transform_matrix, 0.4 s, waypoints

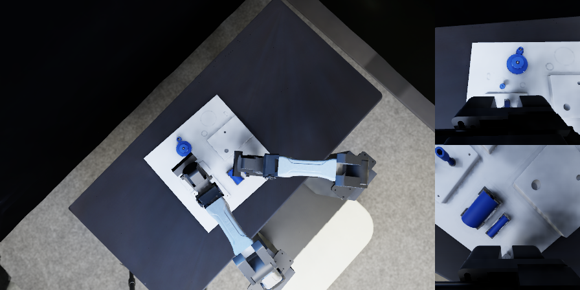R 285 -45 19, 13 9 -99, 58 -81 0, 0. L 455 151 38, 51 -6 -86, -12 -99 -1, 9. Camera 402 99 1428, 5 -6 -100, -75 -66 0
right matrix: 0.800 0.585 0.131 0.285 0.578 -0.811 0.088 -0.045 0.158 0.005 -0.988 0.019; gripper: 0.000
left matrix: 0.853 -0.122 0.507 0.455 -0.109 -0.992 -0.057 0.151 0.510 -0.007 -0.860 0.038; gripper: 0.009

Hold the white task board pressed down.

right matrix: 0.805 0.585 0.102 0.280 0.581 -0.811 0.068 -0.048 0.123 0.005 -0.992 0.008
left matrix: 0.860 -0.123 0.495 0.459 -0.109 -0.992 -0.056 0.150 0.498 -0.006 -0.867 0.027; gripper: 0.000
